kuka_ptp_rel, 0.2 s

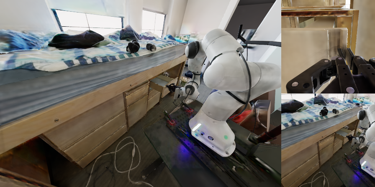R joints -33 68 -15 -108 129 89 -77, 547 -311 -450, 97 21 -11, 11 1 99, 12. Camera -48 488 111, 66 -46 -59, -54 -84 4

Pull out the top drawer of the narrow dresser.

PTP_REL {A1 -1.43, A2 -0.10, A3 -1.19, A4 -1.72, A5 -1.89, A6 -2.16, A7 -0.95}
GRIP(0.3)
